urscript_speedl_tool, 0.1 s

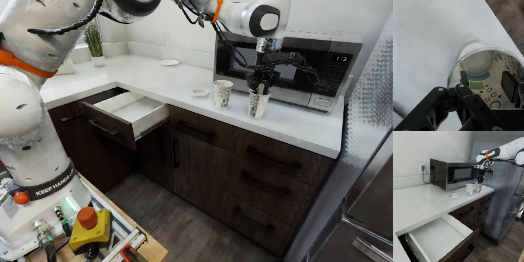R 266 307 751, 1 100 0, -96 1 -28, 46. Camera 405, 1 55 84, 100 -2 0

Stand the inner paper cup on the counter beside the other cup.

speedl(in_tool([0.002, -0.004, -0.002, -0.02, -0.01, 0.03]), a=5)
rq_move(139)
